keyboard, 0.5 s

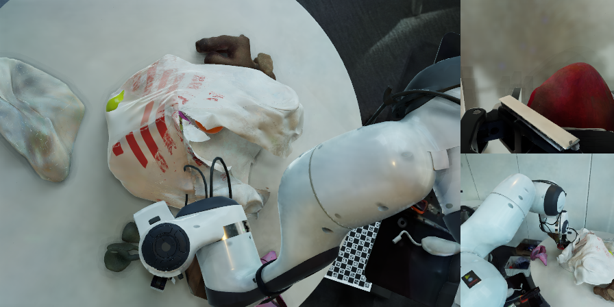R -128 1010 -37, -11 99 -6, -32 -9 -94, 88. Camera 1045, 0 98 18, 100 0 0

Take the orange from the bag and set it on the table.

> d8 r69 w26 k4 e3 j3 x1
